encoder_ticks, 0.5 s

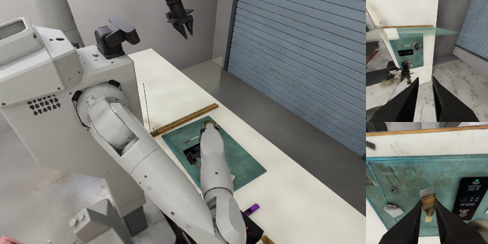R joints -29 -64 58 124 38 31 81, 370 -228 296, 0 0 -100, 7 100 0, 28. L joints 1 167 17 -117 -84 -11 -43, 479 92 801, 33 -24 -91, 94 -1 34, 29. Camera -111 -728 1214, 41 60 -68, 82 -57 0
1714,1320,2713,3463,2481,2399,2972,28,2055,3946,2244,719,1088,1924,1553,29

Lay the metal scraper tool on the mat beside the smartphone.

1698,1386,2755,3412,2520,2368,2972,0,2055,3946,2244,719,1088,1924,1553,30
